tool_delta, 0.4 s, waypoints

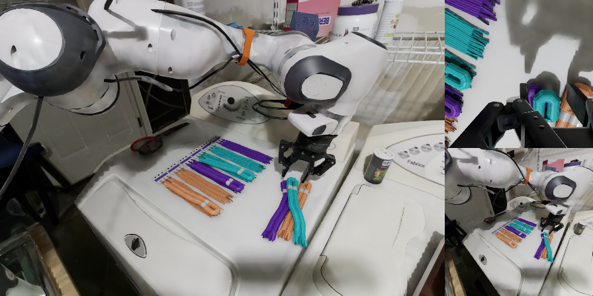R 160 414 447, -26 96 9, 93 27 -25, 48. Camera 446, -5 57 82, 100 8 0

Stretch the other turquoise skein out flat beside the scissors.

R487497500488498502501
